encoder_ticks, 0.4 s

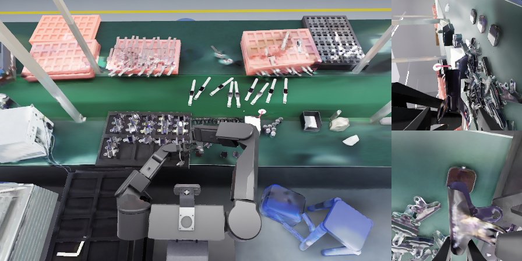R joints -88 9 117 -79 49 51 -45, 479 -31 125, 0 0 -100, -17 98 0, 12. L joints 26 -22 -40 82 -65 -8 47, 444 -1 126, 18 -97 -18, -3 17 -98, 39. Camera -86 -47 1352, 47 3 -88, 2 -100 -2
1042,2153,3374,1147,2600,2626,1534,12,2347,1801,1588,2986,1310,1961,2584,39

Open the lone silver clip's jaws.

1042,2153,3374,1147,2601,2626,1534,0,2349,1804,1585,2984,1308,1963,2583,20
